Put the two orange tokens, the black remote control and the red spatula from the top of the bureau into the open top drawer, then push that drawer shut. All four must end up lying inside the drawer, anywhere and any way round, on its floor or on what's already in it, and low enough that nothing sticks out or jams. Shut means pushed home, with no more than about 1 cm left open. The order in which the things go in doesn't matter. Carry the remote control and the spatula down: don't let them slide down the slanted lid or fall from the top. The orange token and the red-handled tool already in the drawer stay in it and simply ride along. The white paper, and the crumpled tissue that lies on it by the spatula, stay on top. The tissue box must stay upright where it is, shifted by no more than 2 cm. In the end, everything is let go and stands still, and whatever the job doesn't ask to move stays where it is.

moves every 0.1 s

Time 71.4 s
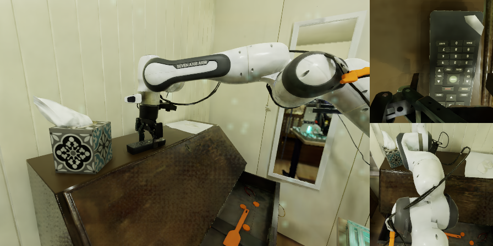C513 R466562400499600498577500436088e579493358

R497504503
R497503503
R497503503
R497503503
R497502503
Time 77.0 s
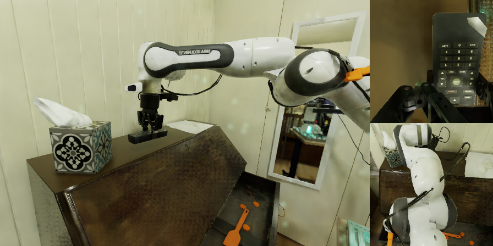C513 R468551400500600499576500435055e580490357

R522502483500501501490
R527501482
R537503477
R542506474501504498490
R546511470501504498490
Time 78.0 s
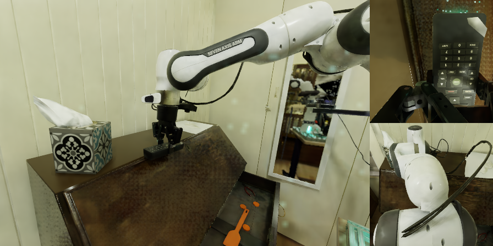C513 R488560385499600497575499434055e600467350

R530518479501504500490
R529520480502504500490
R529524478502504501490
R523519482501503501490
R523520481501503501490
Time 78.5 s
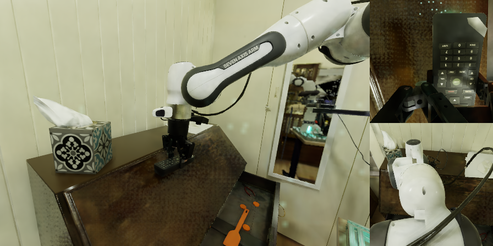C513 R499570378500600498574499433055e606462345

R523520481501504501490
R525523478501504501490
R520517482501503501490
R520518481501503501490
R520519481501503501490
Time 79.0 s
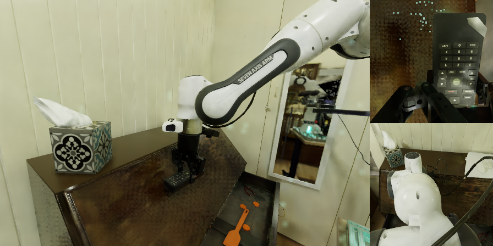C513 R508580371500600497573498432055e609459342

R523522479501503501490
R517517482501503501490
R518518481501503502490
R518519480501503502490
R521522478501503502490
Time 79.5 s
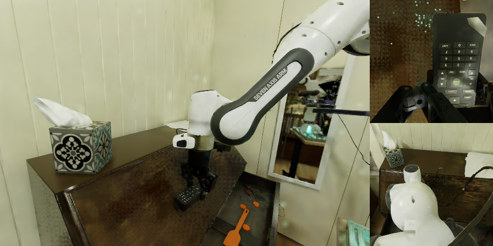C513 R518591364500600497572498430055e611457340

R516516482501503501490
R516517481501503501490
R516518480502503501490
R518522478502503501490
R513517481
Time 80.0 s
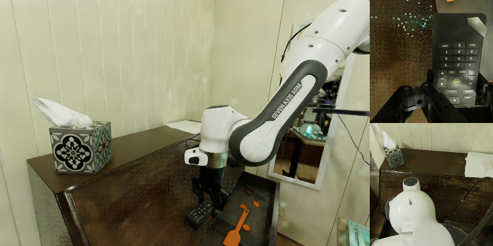C513 R528601358500600497569498428055e612457339

R514518481
R514520481
R516524479502501501490
R511520483
R510524483
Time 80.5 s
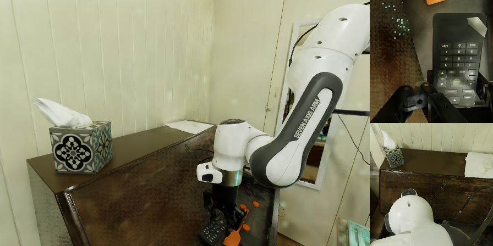C513 R537609351500600497568498427055e611457339

R509529484502501502490
R510535482
R506531484
R503535485
R499539488
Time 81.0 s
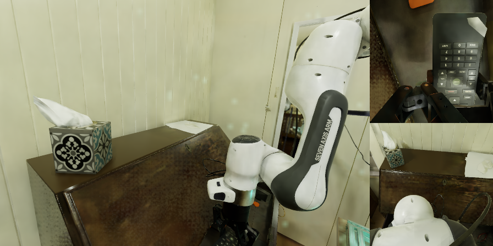C513 R545620346499600499567500426055e606460341

R499545489
R497540490
R495544492
R491547496
R488548499
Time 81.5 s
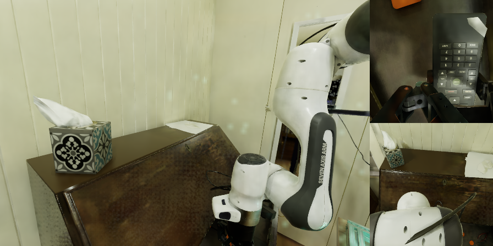C513 R548633343498600498567500426055e595468343

R487546499
R486543500
R486538501
R486533502
R486528502
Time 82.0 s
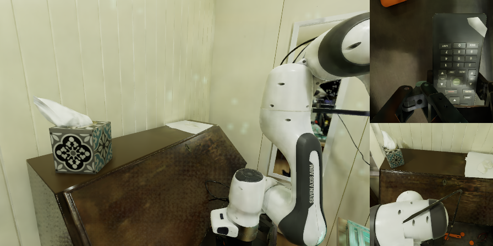C513 R548644342499600498567499425055e584477342

R487525502
R487522501
R488520501
R488520500
R488519500
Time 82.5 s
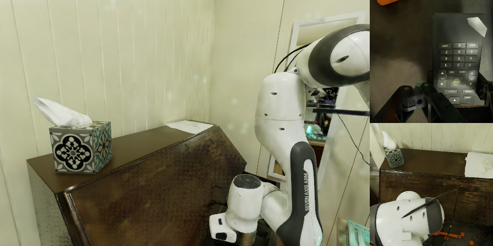C513 R548649342498600498567499426055e580481342

R489518501
R489515501
R489512501
R489510501
R489509500
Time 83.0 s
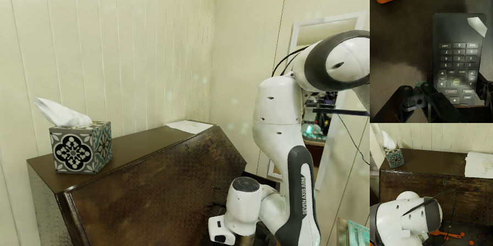C513 R547651343498600498567500426055e578483342

R491508500
R494507500
R498504500
hold
hold
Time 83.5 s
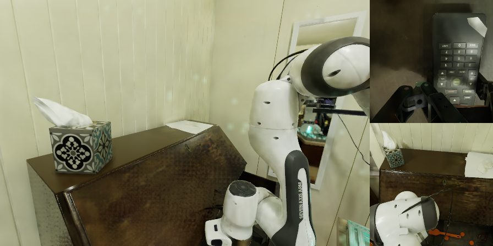C513 R545653342498600499568500426055e576486341

R501498501
R501498500
R501498500
R501498500
R501498500
R501498500
R501498500
R501498500
R501497500500501500533
R501497500500501500533
R501480500500501500533
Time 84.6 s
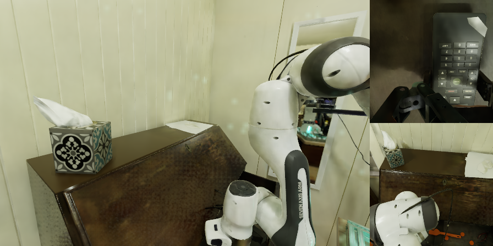C513 R545653343498600499568500426062e576486341

R501464500500501499526
R503442499500501499517
R506426499500500498508
R517428500500504498500
R527437501501507497500
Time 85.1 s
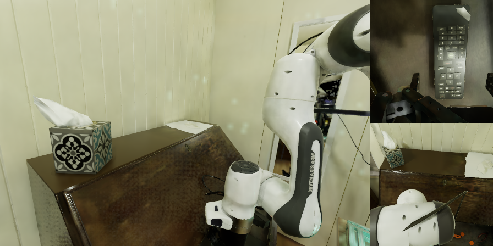C513 R543634342496600498564501423088e591471343

R535457501501514496500
R537473497500520495500
R536486494500524494500
R535492493500526494500
R535496493500527494500
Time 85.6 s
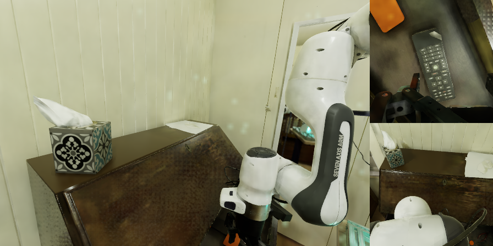C513 R554626342499600499543499410088e603461340

R535497494500528495500
R535497495500528495500
R534497495500528496500
R533497495501528497500
R532497495501528498500
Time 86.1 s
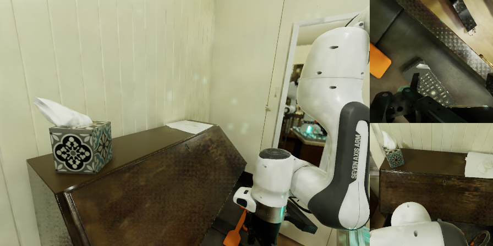C513 R567626341504600498509498400088e607459337

R532497494501528498500
R532497494500528498500
R532497495500528498500
R531497496500528498500
R531498497501528498500
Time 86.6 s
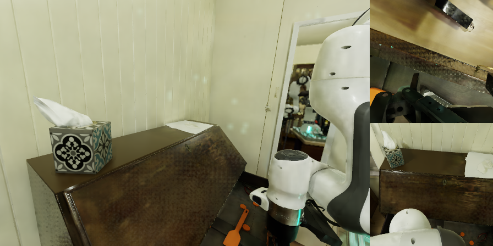C513 R579626339506600496475498403088e609457336

R530499498501528498500
R530505499501528498500
R530511500500529497500e483510510
R522526500500521497500
R512541500500512497500
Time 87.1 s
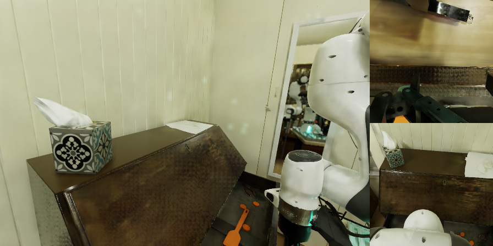C513 R587627338504600494446498416088e608459338

R510551499500505497500
R498548511502501498500
R485542524505500500500
R472531534507500503500e450541485
R463521537508500505500
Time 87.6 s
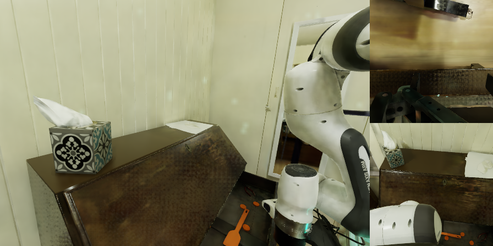C513 R585637339502600494444496417088e587471335

R469515531508500504500
R464511532508500506500
R456509537509501508500
R455509538509501508500
R450509541509500509500e482519495
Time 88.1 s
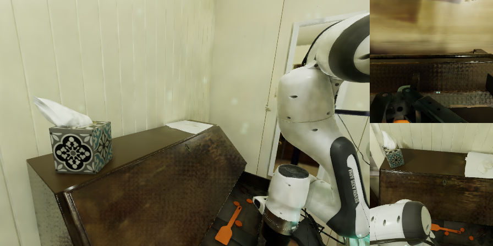C513 R574639347494600501444497417088e582476331

R448509543510500509500e482520497
R452509541509499509500
R451509541509499509500
R451509541509499509500
R455509539509499508500
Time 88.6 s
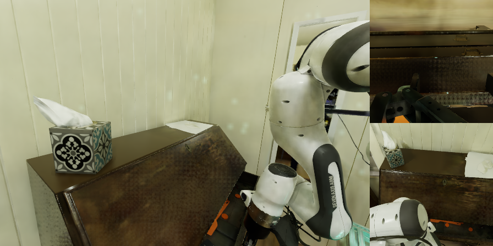C513 R560639357483598508443497418088e578480330

R453509540510499509500
R454509540510499509500
R456509538510499508500e483524503
R466509532508498505500e487519505
R470509528507499504500
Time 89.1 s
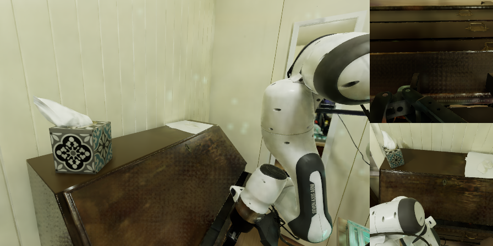C513 R547640365475596515443498418088e575484330

R474508525505499504500
R476508524505499504500
R479508522505499503500
R480508521504499502500
R482508520504499502500
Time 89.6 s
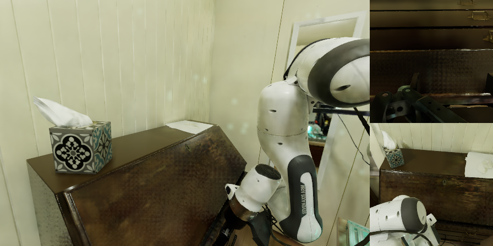C513 R542640369471594517444498417088e574486331

R482508519504499502500
R483508519504499502500
R483508519504499502500
R483508518504500502500
R486508517504500501500e495510510
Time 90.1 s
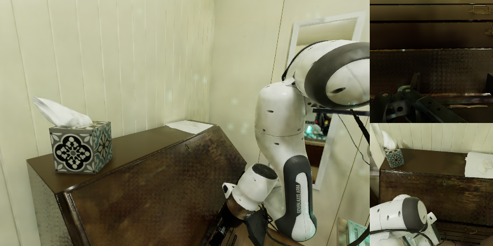C513 R539640371470594518444498417088e574487332

R488508515504500501500e496510510
R490508514503499500500
R492507512
R492507512
R492506511
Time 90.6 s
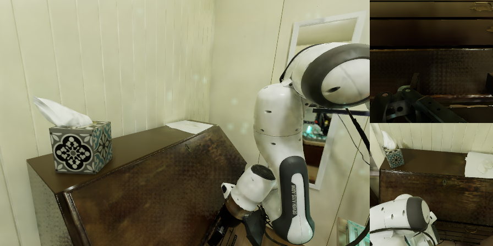C513 R538640372469593519444498417088e574487334

R493506510
R495506509
R498505506
R499503503
R499501502
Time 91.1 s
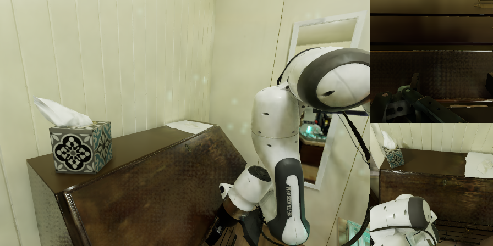C513 R537642374469593520445500417088e573489335

R498500501
R498500501
R498500501
R498500501
R498499501
R498499501
R498499501
R498499501
R498499501
R509488493497500496500
R520476486494500492500
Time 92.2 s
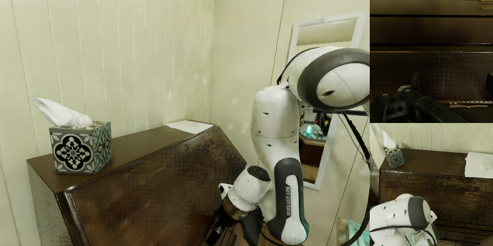C513 R537642374471594520444501417088e574487336

R532462477490500487500
R543450467487500484500
R540455468489500488500
R533464473492500493500
R527479476495500496500
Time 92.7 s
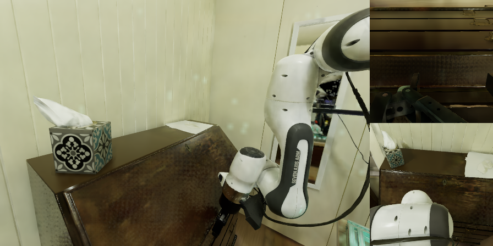C513 R543631372483598512443501418088e589471342

R523492476496499497500
R521499477497499497500
R519500479497499497500
R515498483498499498500
R508496489
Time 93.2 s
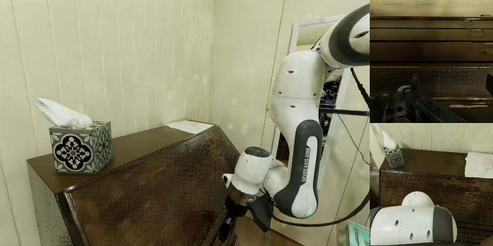C513 R547631368485598510445500417088e592469342

R503495495
R500497499
R499499501
R500500502
R500502503
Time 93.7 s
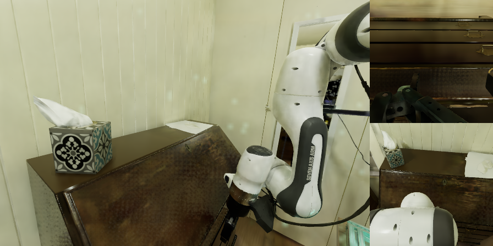C513 R548629366485599509445499417088e594468341

R500502503
R500502502
R500502501
R500502501
R499502500
R499502500
R499502500
R500502501
R500502501
R499502501
R499502501
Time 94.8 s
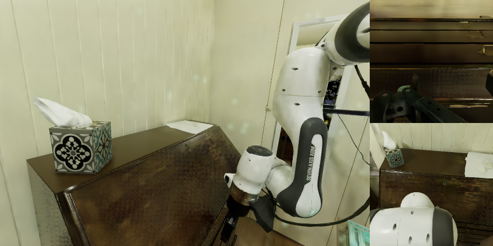C513 R548629366486599509444500417088e593468341

R499501501
R498501501
R498500501
R498500501
hold
hold
